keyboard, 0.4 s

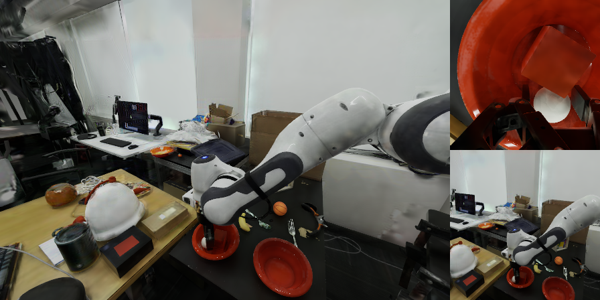R -54 537 434, 2 100 2, 20 1 -98, 50. Camera 563, 0 36 93, 100 -1 0

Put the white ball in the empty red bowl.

-
